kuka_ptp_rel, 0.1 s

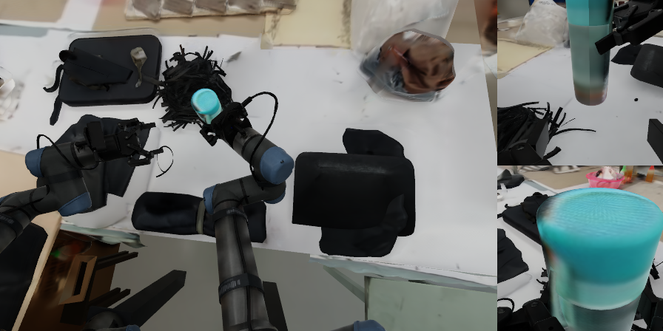R joints -68 -124 -94 10 115 -13, 757 -22 259, 59 69 -42, 76 -65 0, 72. L joints -71 -114 -110 -23 20 65, 675 136 236, 43 -84 -31, -89 -46 0, 87. Camera 467 -195 870, 22 7 -97, 11 -99 -4

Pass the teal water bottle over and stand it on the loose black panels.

R: PTP_REL {A1 0.15, A2 -0.91, A3 1.82, A4 -2.56, A5 4.06, A6 -3.04}
R: GRIP(31.8)
L: GRIP(86.1)
